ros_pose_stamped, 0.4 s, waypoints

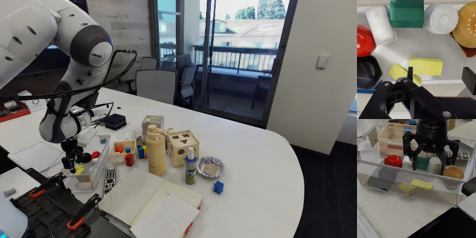R 346 235 65, -1 1 -100, -85 -53 0, 72. Camera -10 -539 653, 78 45 -44, 49 -87 -1
pose: {position: {x: 0.3457, y: 0.2348, z: 0.0654}, orientation: {x: -0.875, y: 0.484, z: 0.008, w: 0.002}}
gripper: {position: 0.0725}

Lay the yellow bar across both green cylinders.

pose: {position: {x: 0.3571, y: 0.2412, z: 0.0197}, orientation: {x: -0.863, y: 0.506, z: 0.006, w: 0.000}}
gripper: {position: 0.0718}
